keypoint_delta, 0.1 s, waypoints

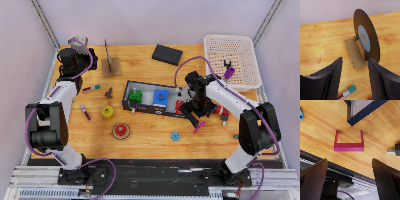R 225 880 403, -1 100 -1, 76 1 65, 75. L -273 767 672, 20 26 94, 98 -3 -19, 44. Camera 974, 0 87 50, 100 0 0

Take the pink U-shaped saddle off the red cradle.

R454446527479502525526499480 L500500500497499501506500499
